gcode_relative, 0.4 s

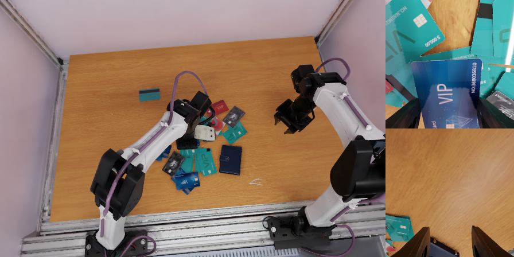R 328 -292 93, -11 14 -98, -81 -58 1, 38. L 326 42 54, 3 1 -100, -100 3 -3, 54. Camera 68 32 864, 34 -1 -94, -9 -100 -2

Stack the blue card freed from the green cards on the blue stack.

T1 G91 G1 X0.0 Y0.0 Z0.0 A0.0 B0.0 C0.0 S37.0
T2 G91 G1 X0.1 Y46.6 Z2.7 A-0.1 B0.5 C-6.7 S49.6
